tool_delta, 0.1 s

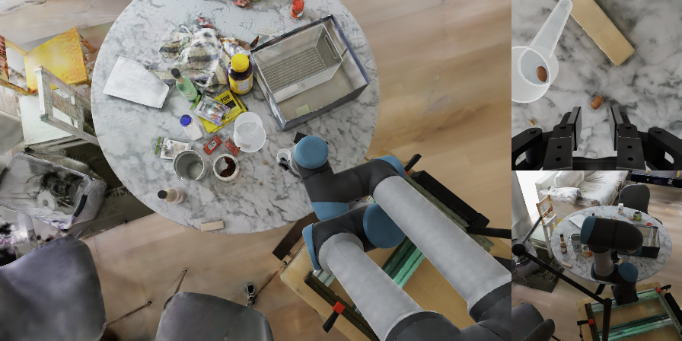R 138 906 113, 4 100 -4, 94 -5 -34, 26. Camera 966, 0 99 13, 100 0 0

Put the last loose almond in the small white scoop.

R499501517500500500499
